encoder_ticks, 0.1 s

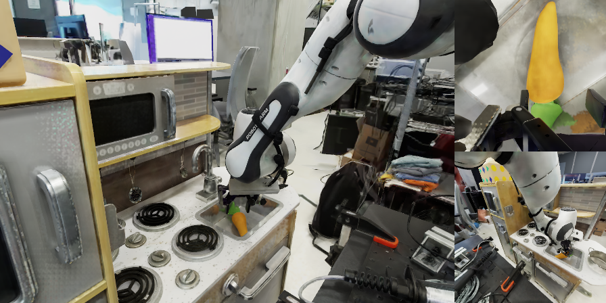R joints -15 74 -1 -75 -4 160 27, 695 -200 57, 16 -9 -98, 61 79 3, 60. Camera 248 400 552, 59 -71 -37, -76 -65 4
1880,2894,2032,1192,2002,3869,2353,60

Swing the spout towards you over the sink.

1961,2763,1964,964,1974,4065,2388,60
